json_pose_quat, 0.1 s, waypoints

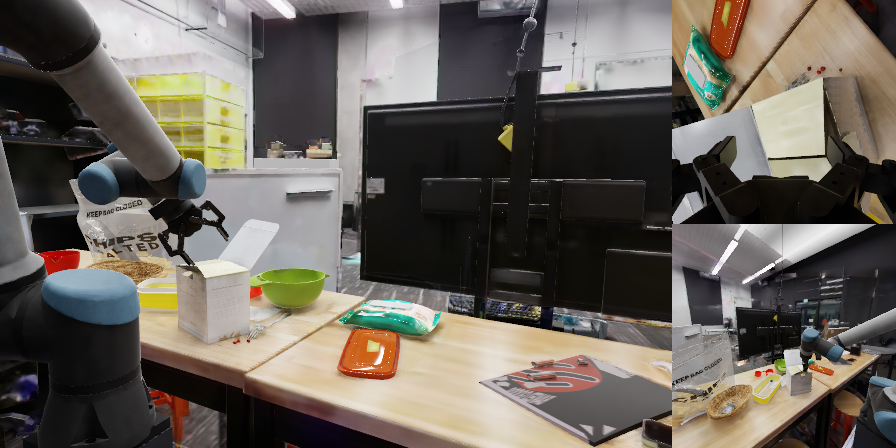R 385 132 203, 43 -39 -82, -60 55 -58, 85. Camera -403 -569 396, 89 43 -12, 43 -90 2
{"arm": {"position": [0.385, 0.132, 0.203], "rotation": [0.125, -0.386, 0.871, -0.277], "gripper": 0.085}}

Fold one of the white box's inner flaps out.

{"arm": {"position": [0.386, 0.131, 0.195], "rotation": [0.121, -0.382, 0.873, -0.277]}}
